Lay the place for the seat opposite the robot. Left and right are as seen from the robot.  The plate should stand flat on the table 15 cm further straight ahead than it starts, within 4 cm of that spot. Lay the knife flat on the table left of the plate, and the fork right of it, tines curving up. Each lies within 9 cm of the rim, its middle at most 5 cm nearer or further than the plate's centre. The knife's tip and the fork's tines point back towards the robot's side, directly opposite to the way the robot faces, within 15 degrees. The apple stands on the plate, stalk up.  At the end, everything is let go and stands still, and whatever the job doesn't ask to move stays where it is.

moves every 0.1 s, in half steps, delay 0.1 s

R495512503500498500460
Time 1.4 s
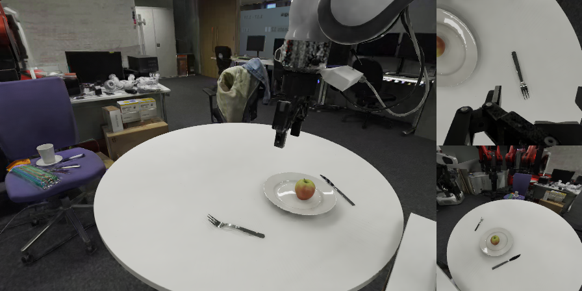C525 R539558378492600501440496420087e638456313

R489522505500496500460
R475558514500492498460
R458590522501488498463
R443626528501482496473
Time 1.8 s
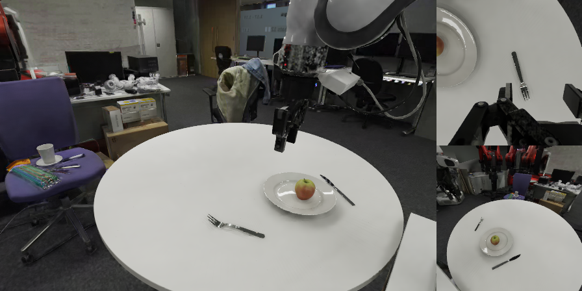C525 R538561379492600501441496419059e635456315

R434652534501478494483
R429664538501476494493
R424666543502476493500
R419664546502476493500
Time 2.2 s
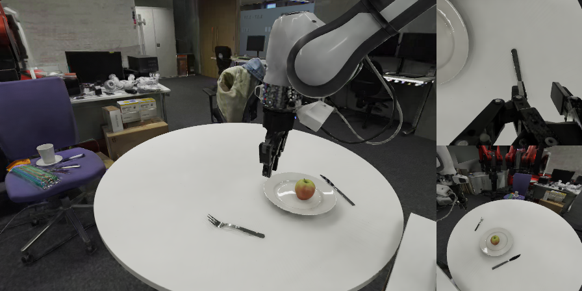C525 R531581382494600500448497415037e620457326

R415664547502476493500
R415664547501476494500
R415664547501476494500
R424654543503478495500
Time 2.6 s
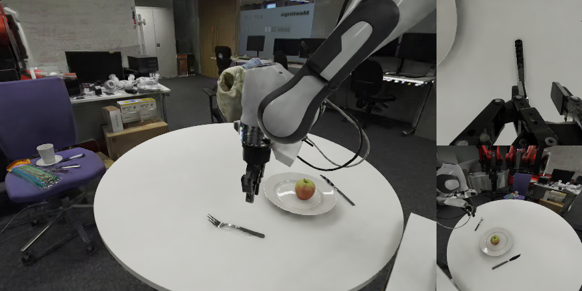C525 R522605387497600500457499410037e600464340

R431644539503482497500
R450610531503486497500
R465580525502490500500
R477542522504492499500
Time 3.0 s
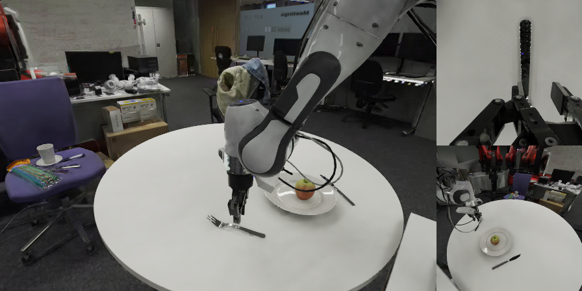C525 R514626390500600499464499407037e585476351

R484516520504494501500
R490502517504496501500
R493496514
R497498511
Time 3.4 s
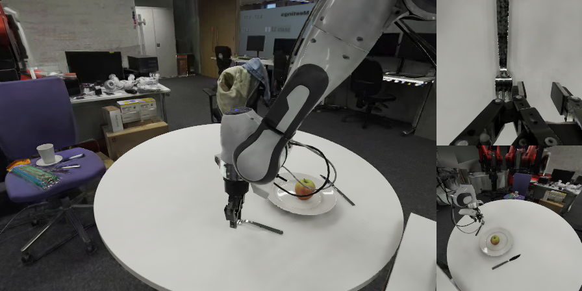C525 R512629391499600500464499407037e582480353

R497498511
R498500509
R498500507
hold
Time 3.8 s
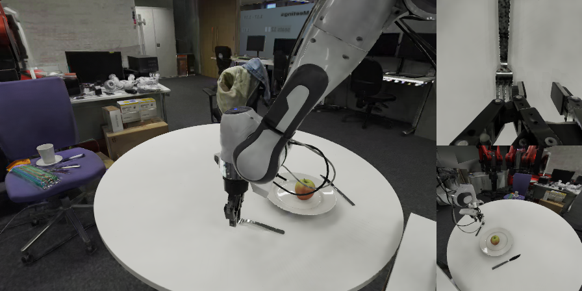C525 R512628393499600501465501406037e582480352

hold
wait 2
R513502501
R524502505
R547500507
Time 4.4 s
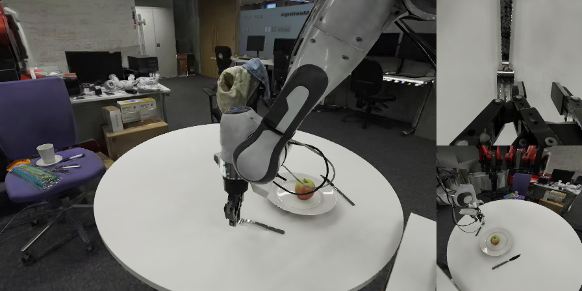C525 R512628393499600501466501406037e582480353

R568500508
R584498508
R593490509498504500500
R585482504
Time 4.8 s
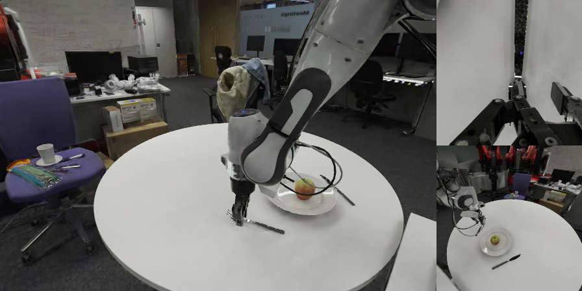C525 R520631396500600502466502406037e583479354

R574478501
R552476494
R534478488
R521480487
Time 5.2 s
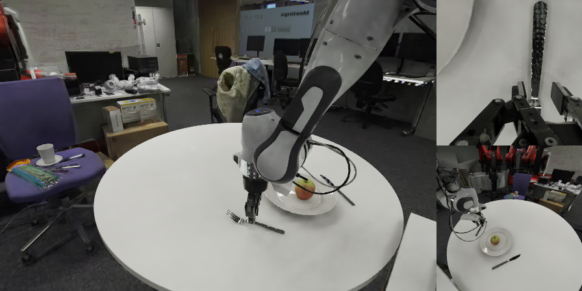C525 R527631398500600502465502406037e586477354

R516482488
R514482488
R514484488
R512484491
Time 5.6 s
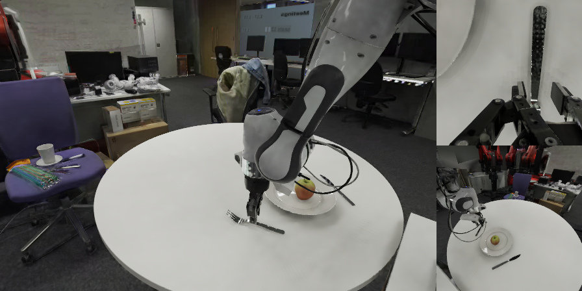C525 R528630397500600502465502406037e587476354

R508488492
R505492495
R501498496
hold
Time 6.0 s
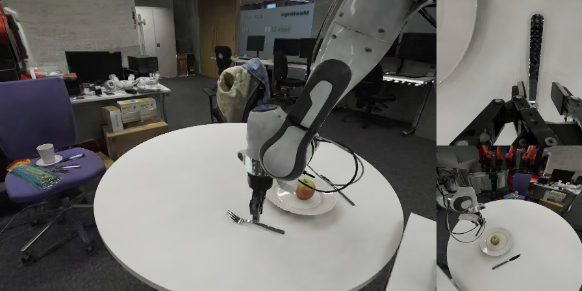C525 R530628396500600501465501406037e589475353

R496504499
R496504501
R496504501
R496504501
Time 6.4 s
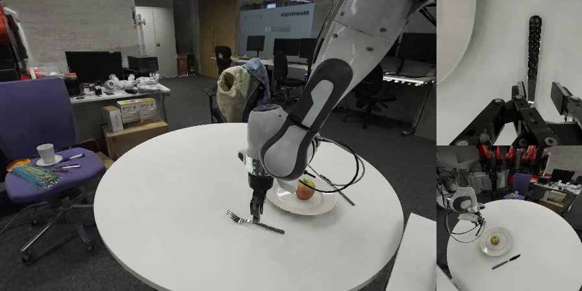C525 R530628396499600501465501407037e589474353

R497504503
R497504503
R497504503
R497504503
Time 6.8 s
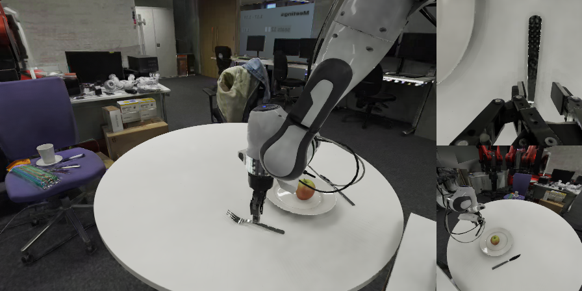C525 R530628396499600501464501407037e589475353

R497504503
R497504503
R497504503
R497504503
R497502503
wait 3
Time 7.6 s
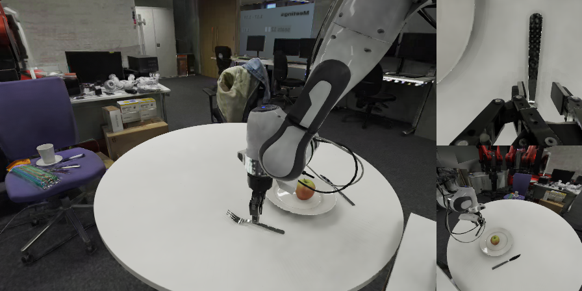C525 R529628396499600501464501407037e589475353

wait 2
R502506500
R500512500
R500514500
R498518500
R497520503
